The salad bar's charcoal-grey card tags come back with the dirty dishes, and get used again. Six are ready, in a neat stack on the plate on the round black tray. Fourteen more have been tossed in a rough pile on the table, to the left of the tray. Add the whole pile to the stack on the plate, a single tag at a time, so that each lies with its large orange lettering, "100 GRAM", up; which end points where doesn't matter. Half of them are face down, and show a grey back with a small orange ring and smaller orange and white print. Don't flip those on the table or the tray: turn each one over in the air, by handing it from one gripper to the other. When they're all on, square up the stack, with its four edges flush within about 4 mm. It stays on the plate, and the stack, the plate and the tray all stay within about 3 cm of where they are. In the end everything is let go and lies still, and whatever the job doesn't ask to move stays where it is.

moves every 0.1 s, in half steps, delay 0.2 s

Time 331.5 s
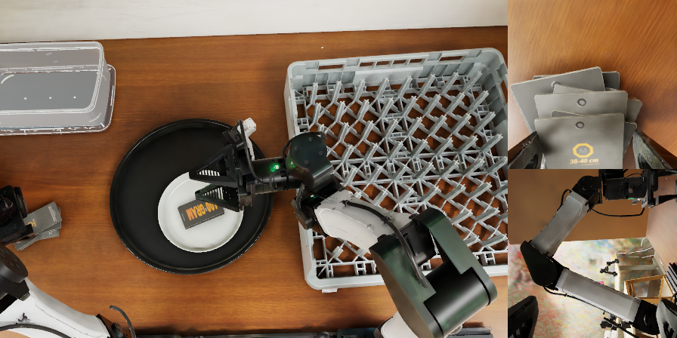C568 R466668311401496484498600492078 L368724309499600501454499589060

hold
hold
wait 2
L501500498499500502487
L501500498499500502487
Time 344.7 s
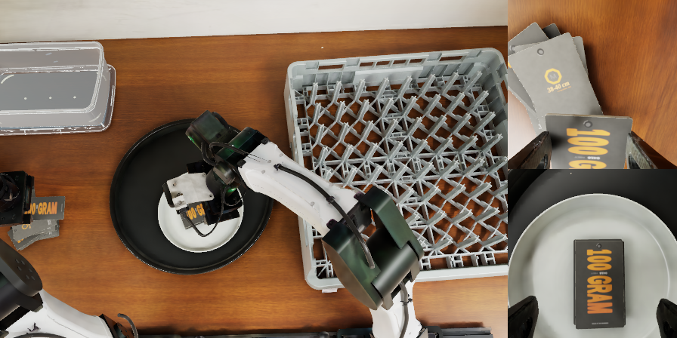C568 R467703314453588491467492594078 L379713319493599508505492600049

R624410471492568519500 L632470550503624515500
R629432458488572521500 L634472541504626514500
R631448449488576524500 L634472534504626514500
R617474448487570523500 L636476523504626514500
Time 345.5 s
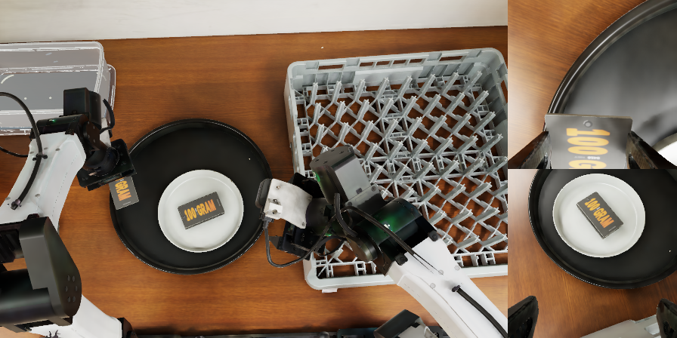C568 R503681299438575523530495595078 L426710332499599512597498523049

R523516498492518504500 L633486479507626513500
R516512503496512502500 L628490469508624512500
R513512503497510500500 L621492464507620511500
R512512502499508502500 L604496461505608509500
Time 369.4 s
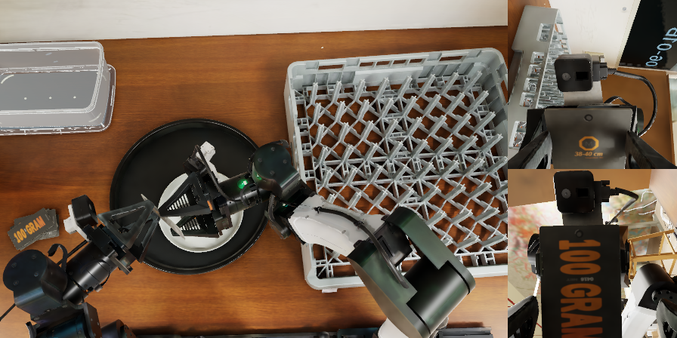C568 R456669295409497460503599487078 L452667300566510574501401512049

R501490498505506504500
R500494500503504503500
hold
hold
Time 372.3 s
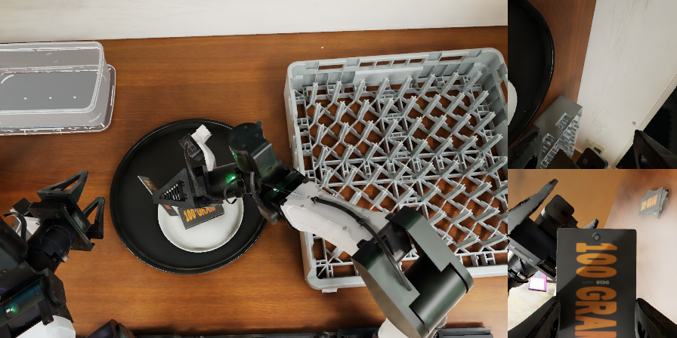C568 R450680310404522483515592537048 L418675314518546587476416549060

R486558558587488475500 L360540508448452510500
R490560551585480474500 L360546498447456511500
R492558545585474471500 L362552489447458511500
R498558534581466470500 L367554480446462513500
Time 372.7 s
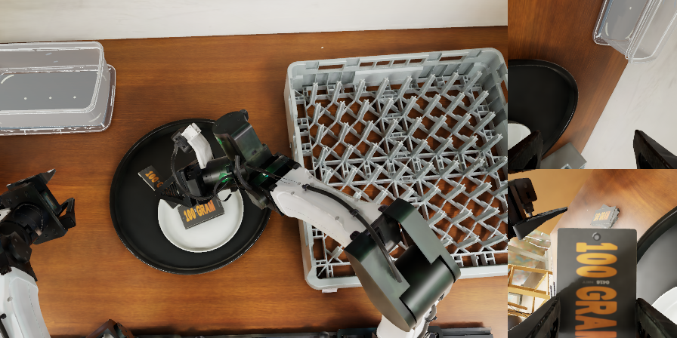C568 R449689317410542491525568569048 L399686316502571570460436566060

R502558530578460468500 L372560474443466510500
R509556528572454468500 L375564463440468511500
R511556524568450467500 L375564458440472511500
R516554518562444468500 L381564453443476510500
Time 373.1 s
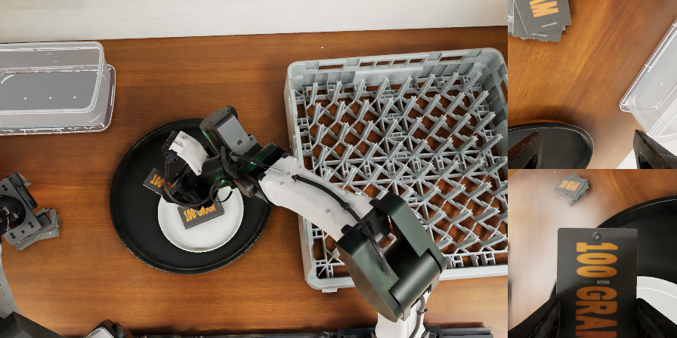C568 R452698319422562493520536591048 L383698313494590544448460575060

R518552512558440467500 L386564454446478510500
R521548509551436469500 L403560461455484508500
R523548506545434470500 L418556467465488505500
R522546505537438473500 L443550475474492500500
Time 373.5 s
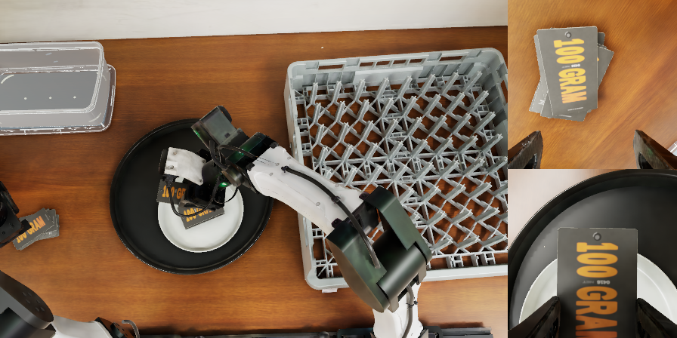C568 R457705318439579490497510599048 L369711308491598516439482577060

R520544504530442478500 L464546478480496496500
R513548503518456484500 L478538482483498496500
R509554502508466486500 L483532486485498496500
R503556503500480487500 L492526494491500495500
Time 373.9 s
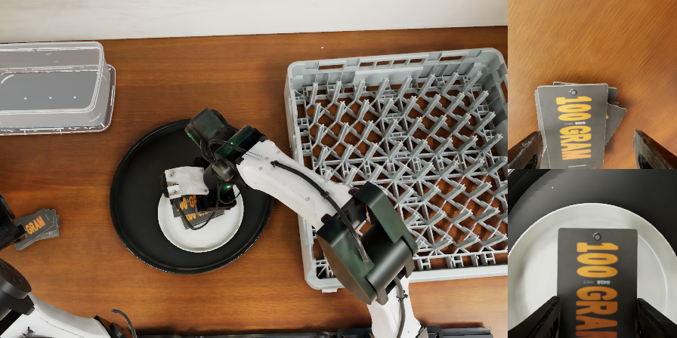C568 R462711317454588487469498595048 L365721305495600505437493577060

R500552500495488491500 L503524500492502494500
R496540502494494495500 L502516501495502496500
R493530502494498498500 L498514499495502496500
R493522502494500498500 L497510500
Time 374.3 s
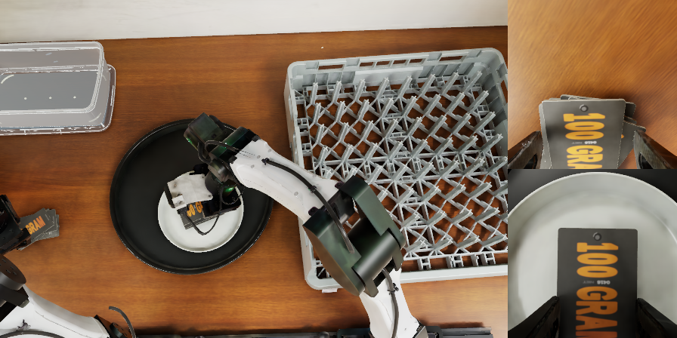C568 R464717316460590484461499592048 L366724304498600502436497577060

R493520502 L497508500
R493518502 L497506500
R492518504 L496504502
R492518501 L494504501
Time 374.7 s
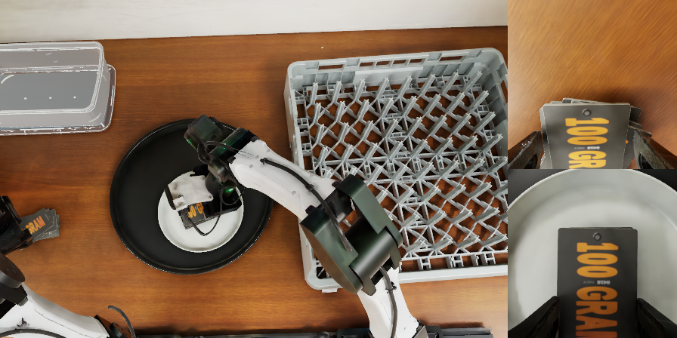C568 R464718316461591484460499592048 L366725304499600501436498577060

R490516502 L496502502
R493512499 L495500503
R496504499 L496500502
R496498499
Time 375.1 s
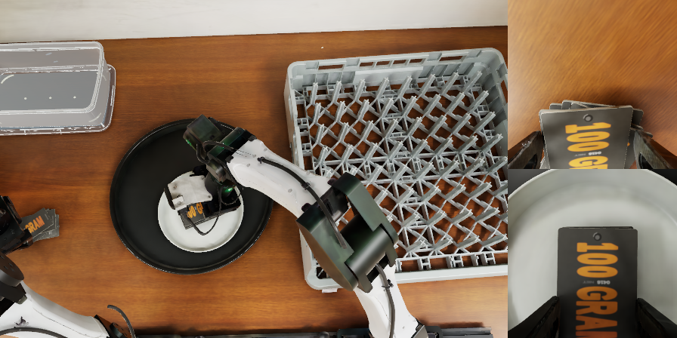C568 R464720317462591483460501592048 L366726304500600501437499577060

R497498497
hold
hold
hold
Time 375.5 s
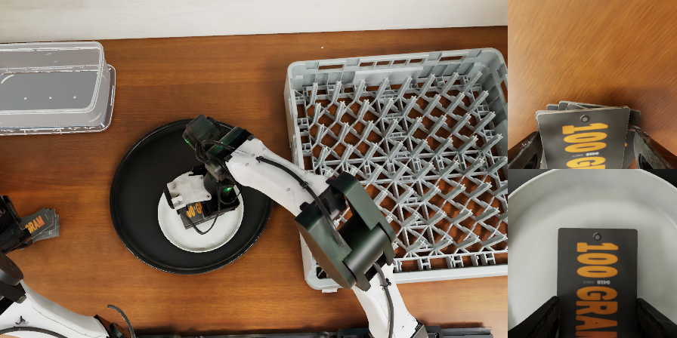C568 R463720317461591482460501592048 L365726304500600501437499578060

hold
hold
R500502500500500500519 L498498499500500500486
R500502500500500500519 L498500499500500500486
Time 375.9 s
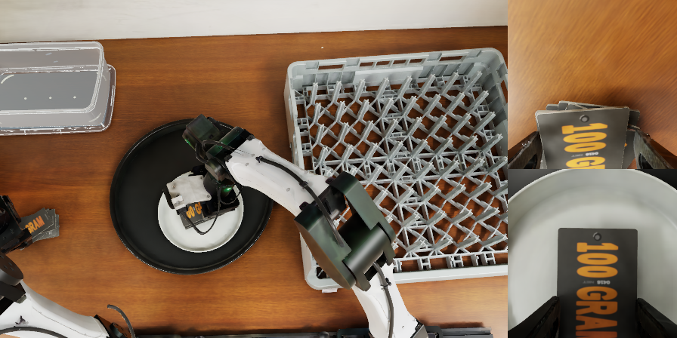C568 R463720316461590482460501592048 L365726304500600501437499578060

R500502500500500500510 L498500499500500500493
hold
hold
hold
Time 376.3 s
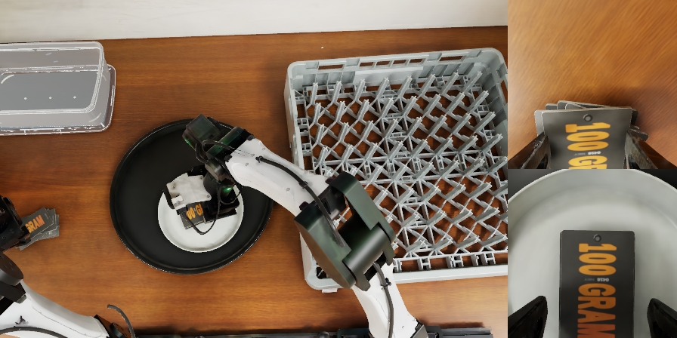C568 R463720316461590482460501592066 L365726304500600501437499578048

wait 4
R500492500502500501512 L500490500502500501500
R500482500503500503512 L500482500503500505500
R502454501508500506506 L503454505510504510500
R503426500511502512500 L505428507515506517500
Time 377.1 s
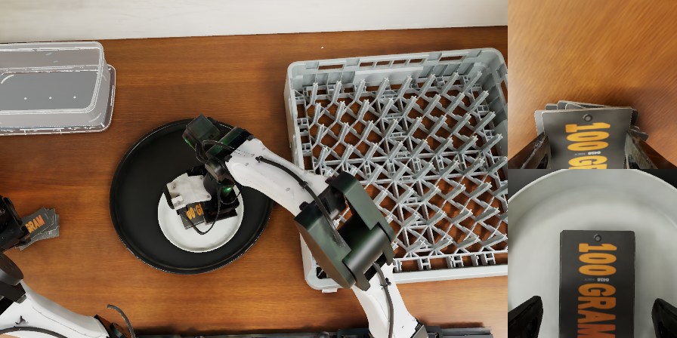C568 R463720316461590482460501592078 L365726304500600501437499578048

R525388497513514516500 L535420530516538518500
R548360495513526518500 L567430551510568516500
R576354489511540519500 L598456564504596511500
R598364490506552521500 L607470561498608509500
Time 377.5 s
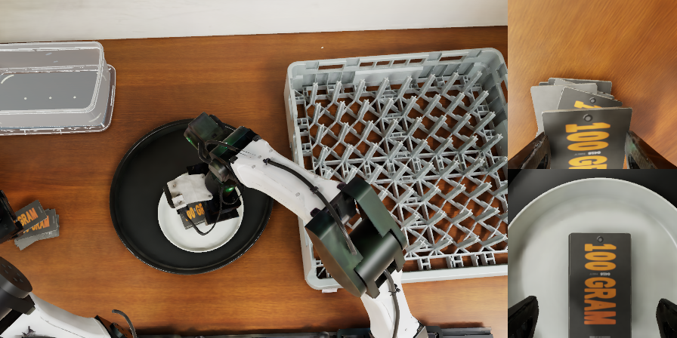C568 R465709314456589487464496593078 L368715310492599509450488586048

R617388479501560518500 L611474554498612509500
R623404468496566520500 L612474552500616510500
R627426454492570522500 L616474547502616510500
R631442446491574524500 L618474541501618508500
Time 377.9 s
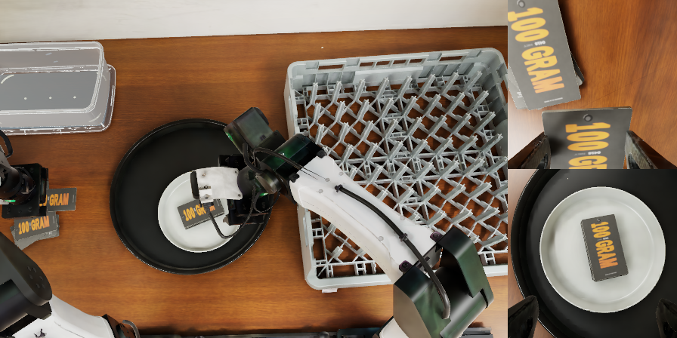C568 R482690310446584503491491599078 L386712321494599511505490599048

R617466448488568524500 L620476533501618508500
R600484452490564522500 L620476530502618507500
R570502467489550517500 L619474524504618508500
R550508476490538512500 L620472523507618508500
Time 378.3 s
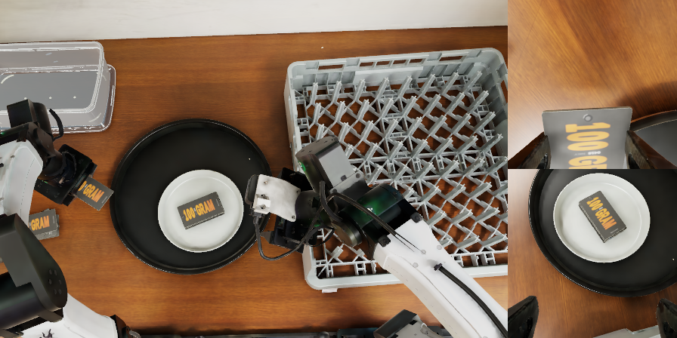C568 R501682301439577520526495596078 L405711328497599510563494578048

R532508492494526508500 L623472517508618506500
R524508496497518503500 L622470511509618505500
R517504501499510502500 L621472503507618503500
R514504501502508501500 L621472500509618502500
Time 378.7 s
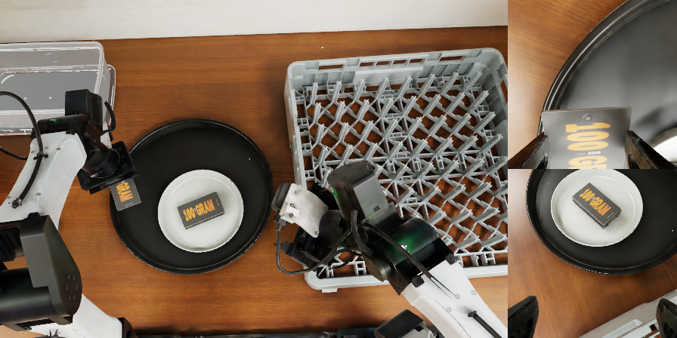C568 R506682298438574525539501592078 L426711330500600508596498527048

R513504503503506500500 L622472493510618500500
R512504502 L621474490508618499500
R512504502 L617480479506616499500
R512504502 L614484476504614498500
